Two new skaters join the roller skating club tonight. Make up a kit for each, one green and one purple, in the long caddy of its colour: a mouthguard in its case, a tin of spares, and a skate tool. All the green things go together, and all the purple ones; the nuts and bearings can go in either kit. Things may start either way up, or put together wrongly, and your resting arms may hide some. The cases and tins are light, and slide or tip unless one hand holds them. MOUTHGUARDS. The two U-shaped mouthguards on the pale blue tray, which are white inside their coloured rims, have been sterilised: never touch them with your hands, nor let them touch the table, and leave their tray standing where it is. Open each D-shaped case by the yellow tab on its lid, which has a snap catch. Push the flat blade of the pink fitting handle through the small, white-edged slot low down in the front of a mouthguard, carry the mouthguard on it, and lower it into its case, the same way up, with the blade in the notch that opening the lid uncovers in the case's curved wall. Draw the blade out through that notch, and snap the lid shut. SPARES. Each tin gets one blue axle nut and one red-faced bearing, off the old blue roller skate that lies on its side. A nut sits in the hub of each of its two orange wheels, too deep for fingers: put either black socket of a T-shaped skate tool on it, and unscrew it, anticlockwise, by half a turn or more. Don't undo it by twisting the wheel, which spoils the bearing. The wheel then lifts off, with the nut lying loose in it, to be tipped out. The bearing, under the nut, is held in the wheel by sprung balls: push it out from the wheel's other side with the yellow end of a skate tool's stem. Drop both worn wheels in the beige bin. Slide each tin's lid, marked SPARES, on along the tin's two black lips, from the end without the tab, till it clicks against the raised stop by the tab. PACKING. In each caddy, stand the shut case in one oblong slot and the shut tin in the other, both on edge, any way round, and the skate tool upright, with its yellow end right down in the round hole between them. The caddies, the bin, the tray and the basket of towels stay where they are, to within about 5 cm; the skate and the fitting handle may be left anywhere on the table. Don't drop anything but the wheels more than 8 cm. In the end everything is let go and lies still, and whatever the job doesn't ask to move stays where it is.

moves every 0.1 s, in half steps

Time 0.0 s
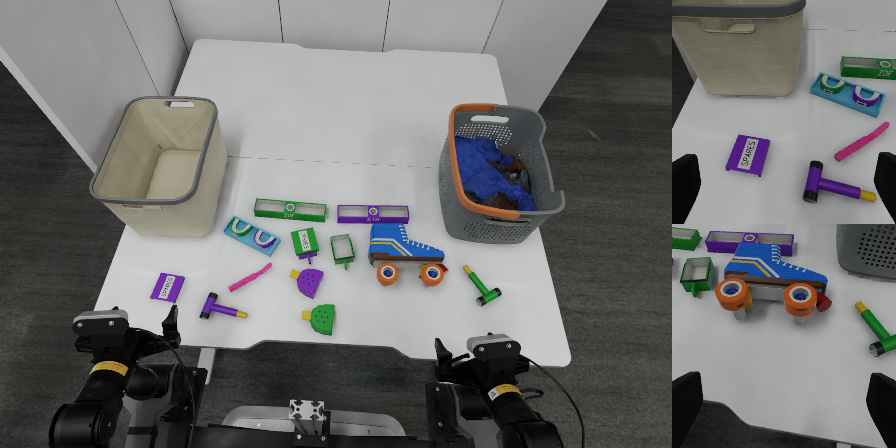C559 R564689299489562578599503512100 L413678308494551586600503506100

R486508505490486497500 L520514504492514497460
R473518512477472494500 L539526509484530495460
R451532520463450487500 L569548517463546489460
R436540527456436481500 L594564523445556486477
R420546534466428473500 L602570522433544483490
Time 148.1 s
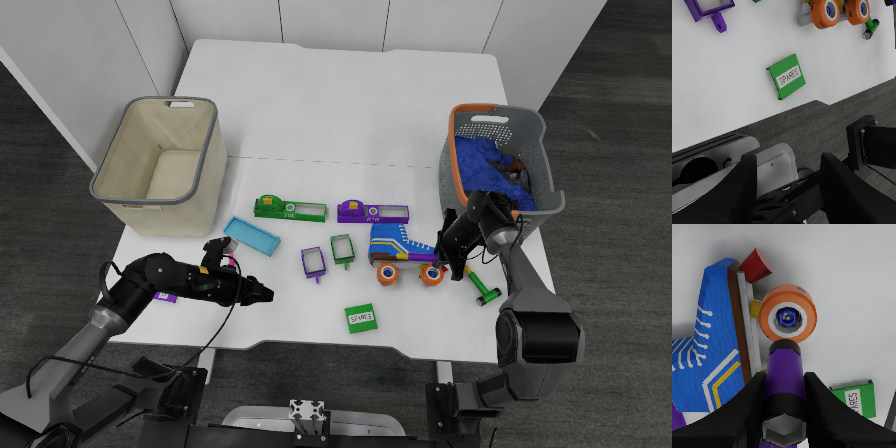C559 R562702349486599502495501400022 L467685318567574511574436480036

R506506502
R506506502
R506506502
R504504502
hold
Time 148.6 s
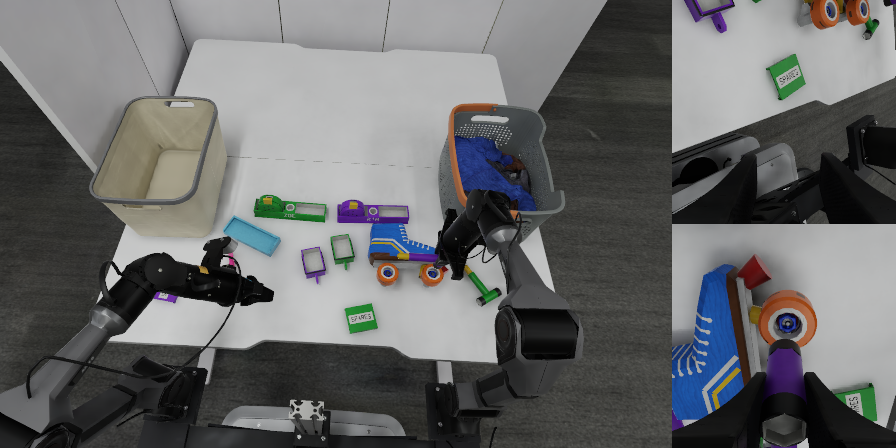C559 R563703349487599501494500400022 L467685318567574511574436480036

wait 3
R500512498500496500490
R500522498500490502490
R500532498500486502490
R498538498500484502490
R496528500502488502490
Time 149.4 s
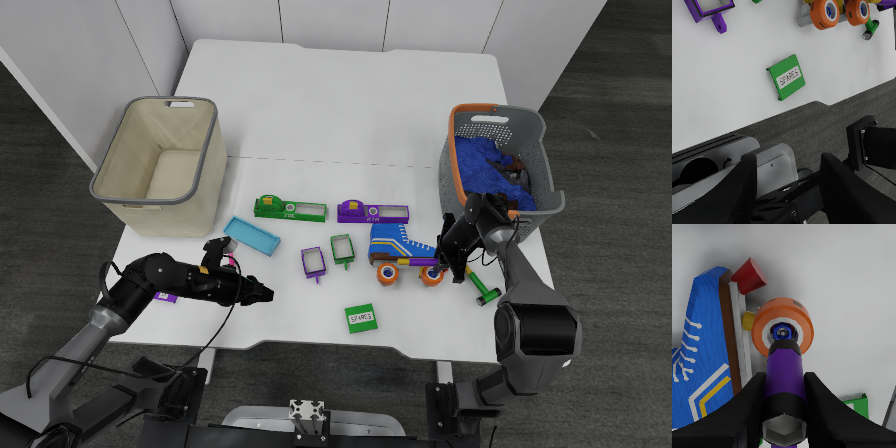C559 R563707348487599498500498400022 L467685318567574511574436480036

R496516500502494502490
R496508502
R496506502
R496506500
R496506500
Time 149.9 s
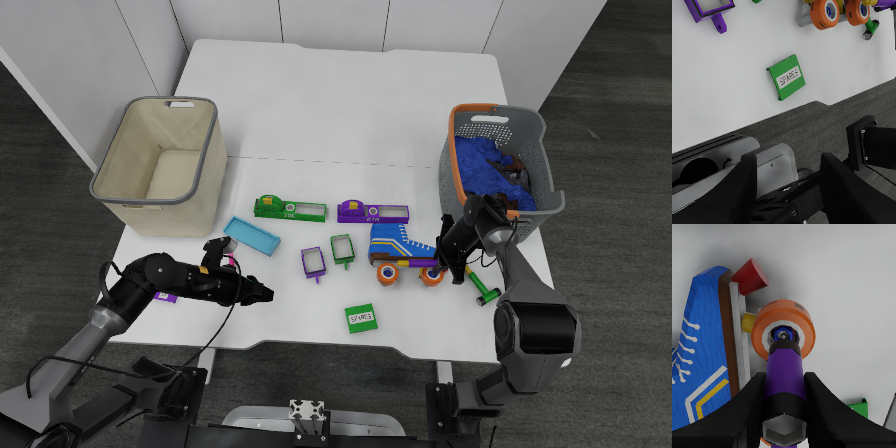C559 R563708348487599499501499400022 L467685318567574511574436480036

R496504500
hold
hold
hold
hold
R500504500500496500490
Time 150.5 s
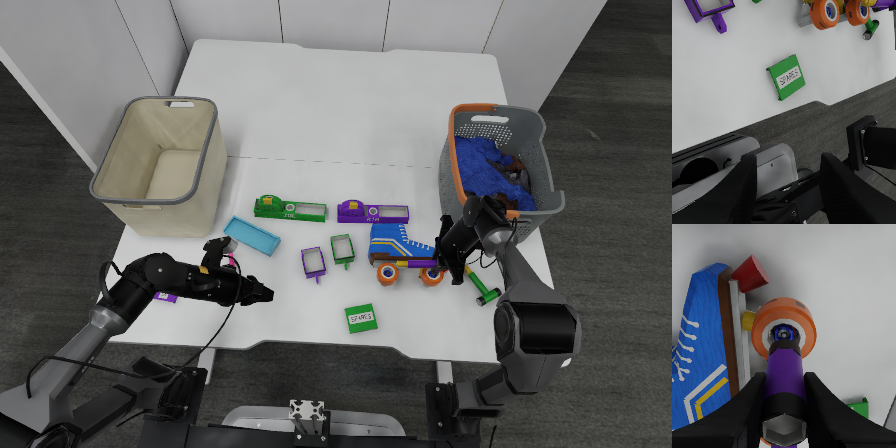C559 R563708348487599499502499400022 L467685318567574511574436480036

R498508500500492500490
R498514502500490500490
R498518502500492500490
R498518502
R500518500
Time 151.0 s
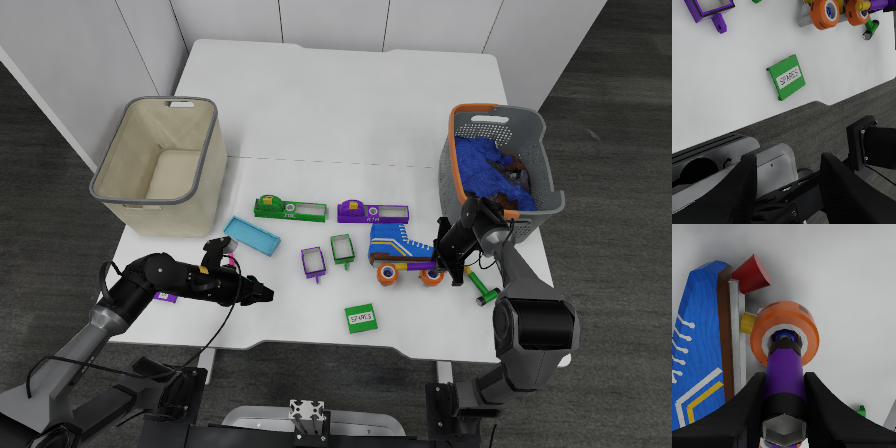C559 R563711348487599498507499400022 L467685318567574511574436480036

R500516500
R500516500
R500518502
R500520502
R500518502
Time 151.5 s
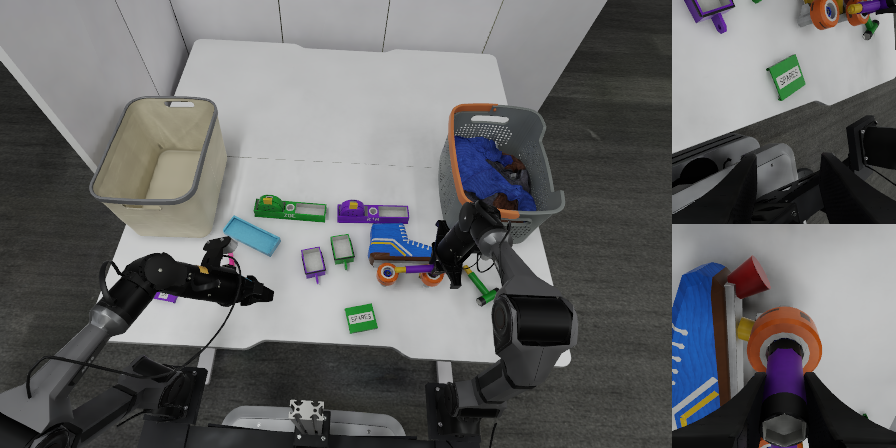C559 R563715348487599498507499400022 L467685318567574511574436480036

R500514500
R500508500
hold
hold
hold
R500500500500478500490
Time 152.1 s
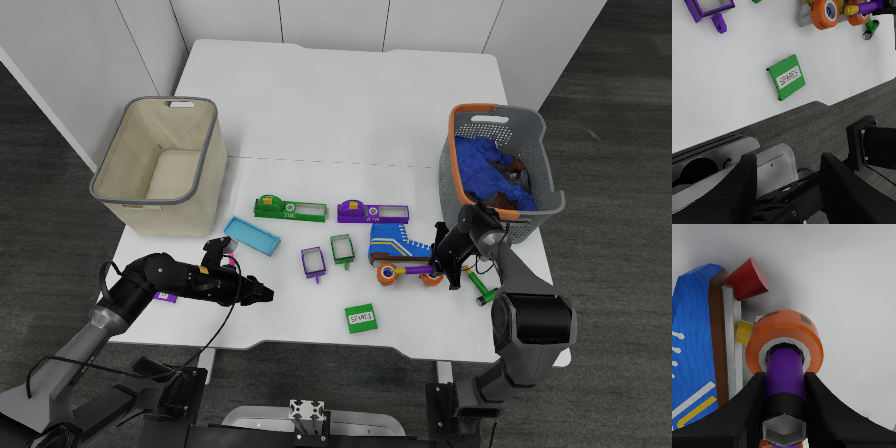C559 R563716348487599498508499400022 L467685318567574511574436480036

R500500500500458498490
R500498500500424498490
R500496500500402498490
R500496500500386496490
R500496500500380496490
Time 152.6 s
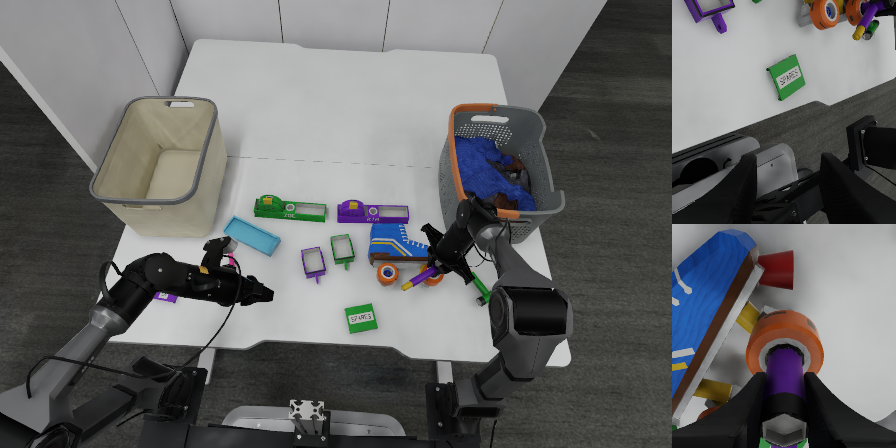C559 R563716348488599491560500420022 L467685318567574511574436480036

R500494500500378496490
R500494502502378496490
R500494502502378496490
R500494504502378496490
R500494504502378496490
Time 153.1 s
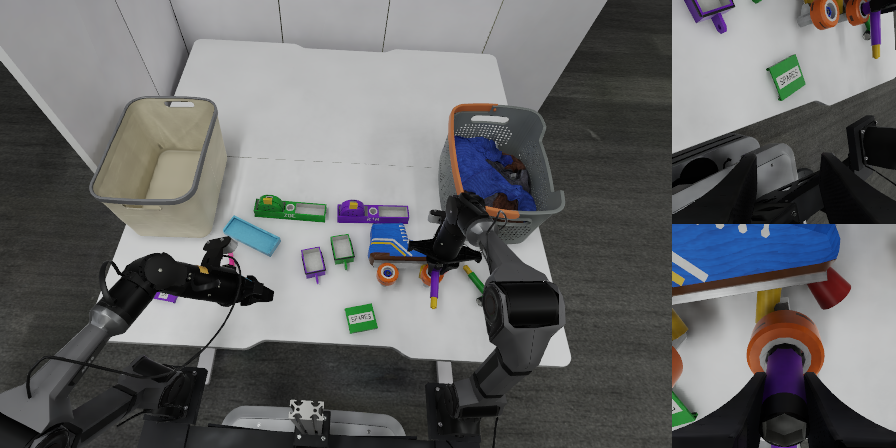C559 R563716347498599486600501492022 L467685318567574511574436480036

R500494506502378496490
R498494506502378496490
R498494506502378496490
R498494506502378496490
R498494504502378496490
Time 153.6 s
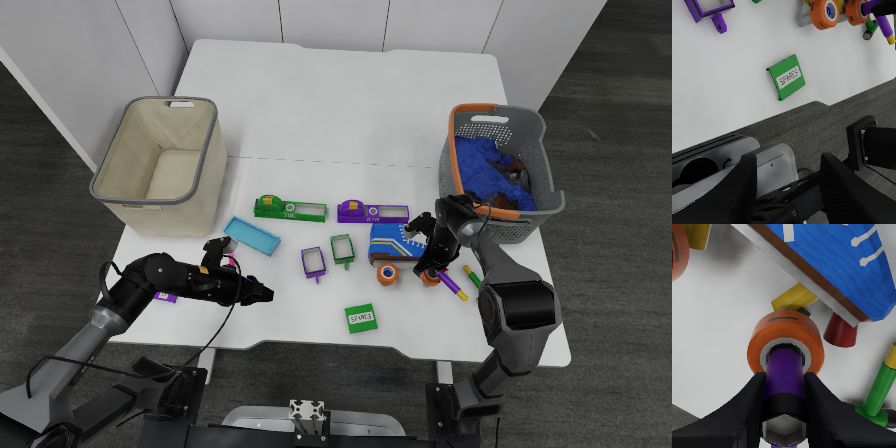C559 R564716348509599489572501569022 L467685318567574511574436480036

R498494504504378496490
R496494504504380498490
R496494504504380498490
R496496504502378498490
R494496504502394496490
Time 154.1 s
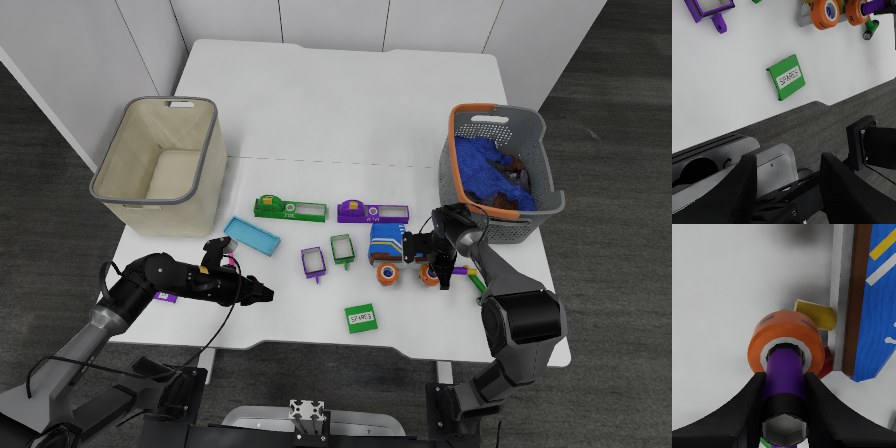C559 R564716348513599499498501600022 L467685318567574511574436480036

R494496504504412496490
R494494502502460498490
R496492500502500500490
R496488500502514500490
R494484502502512500490
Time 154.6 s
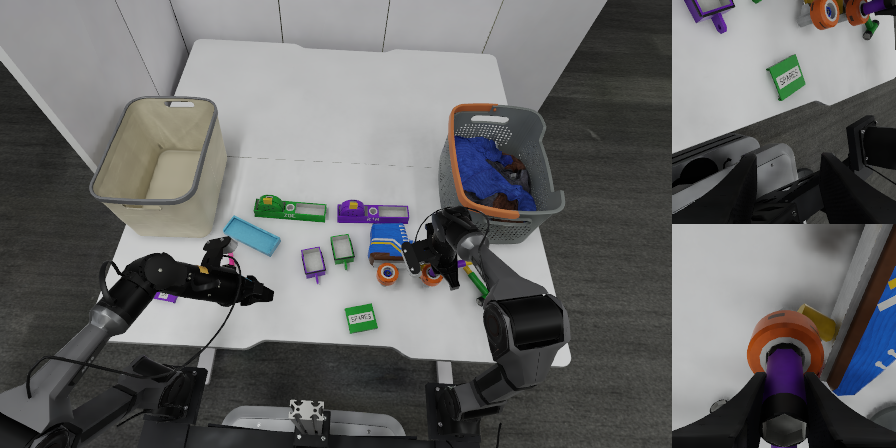C559 R564716348513599502477501597022 L467685318567574511574436480036

R494480502
R494476502
R494470500
R496466500
R496464500
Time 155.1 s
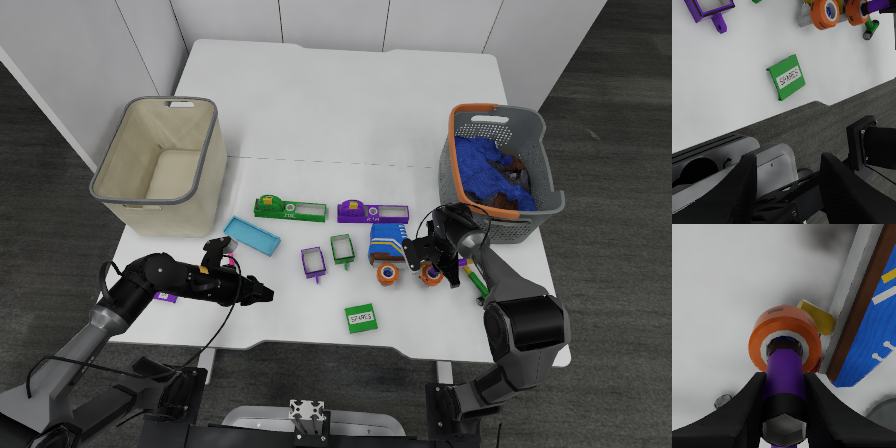C559 R564713348514599502479501598022 L467685318567574511574436480036

R496466500
R494474500
R494480500
R494484500
R494484500
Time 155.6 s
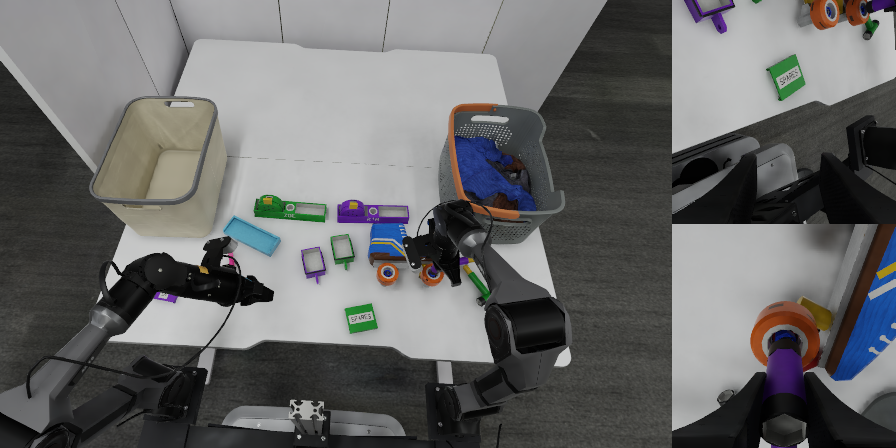C559 R564711348514599502479501598022 L467685318567574511574436480036

R496484502
R496488502
R498494500
hold
hold
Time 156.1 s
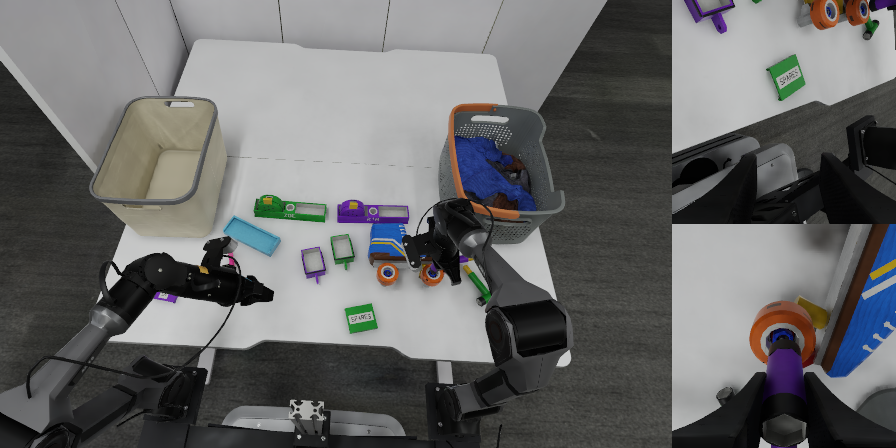C559 R564709348514599503479500598022 L467685318567574511574436480036

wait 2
R492498501502522504490
R486498501505542508490
R474496500507576512490
R466496501509598513490
R462496499509614515490
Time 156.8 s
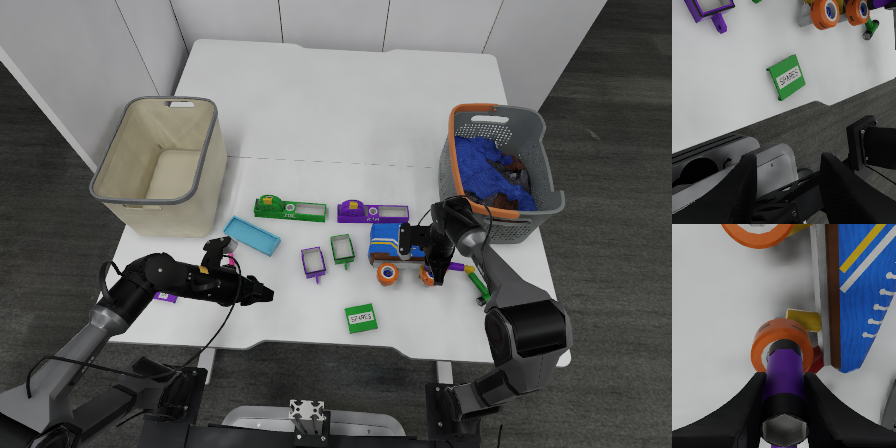C559 R559708348509600502522496598022 L467685318567574511574436480036

R460496499507618516490
R462496499503620516490
R460496501503620516490
R460498501499622514490
R460500499497620514490
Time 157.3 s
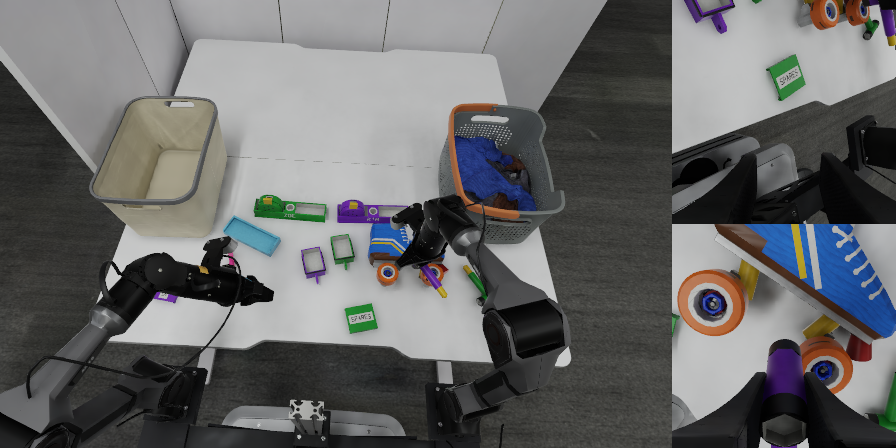C559 R551707348502600502588498548022 L467685318567574511574436480036

R462500499495620514490
R462502499493620513490
R460502501491622513490
R460502501489622511490
R460502499485620511490
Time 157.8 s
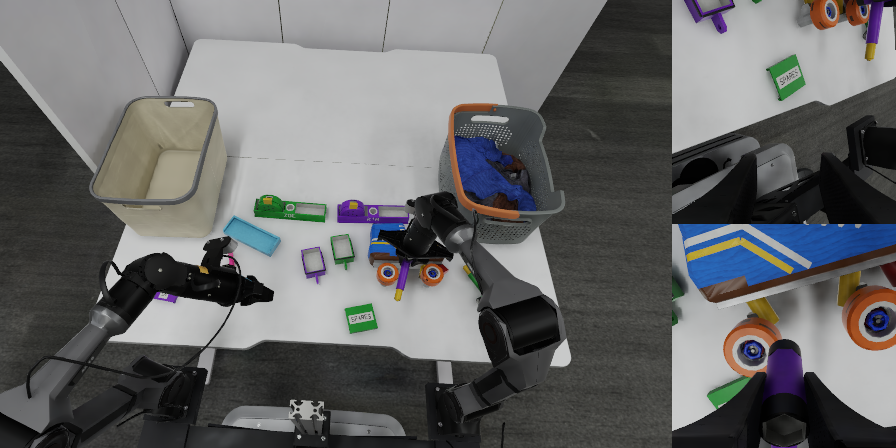C559 R543705348494600500593505464022 L467685318567574511574436480036

R462502499483620511490
R462502499481620509490
R462502499481620507490
R470508498482596505490
R478516500486572503490
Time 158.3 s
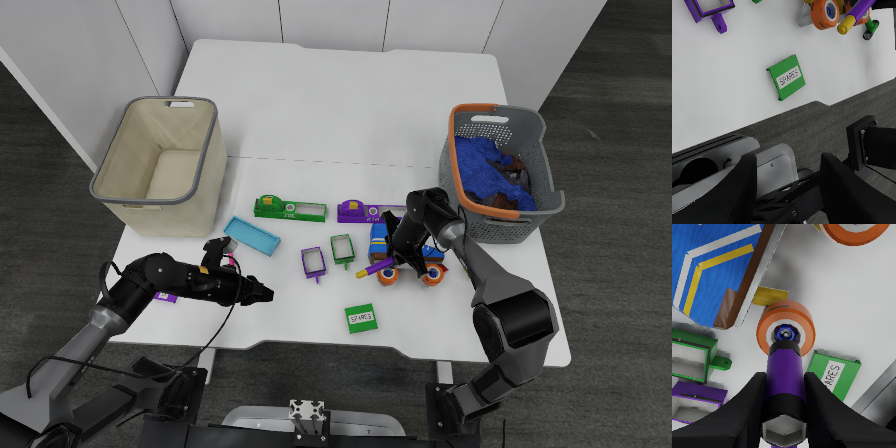C559 R536704348488599497540502408022 L467685318567574511574436480036

R490522501490538503490
R496526504496518500490
R498522504
R500518502
R502516502
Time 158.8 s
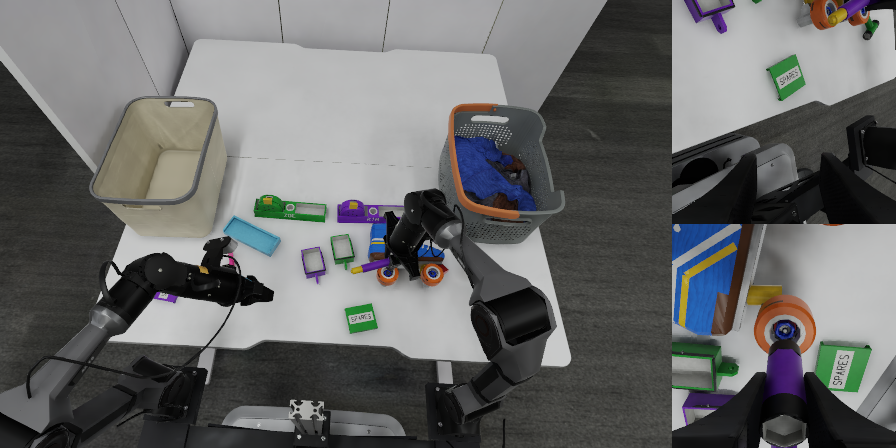C559 R535706348487599496529500404022 L467685318567574511574436480036

R502516500
R502514500
R502514500
R502512502
R502508502
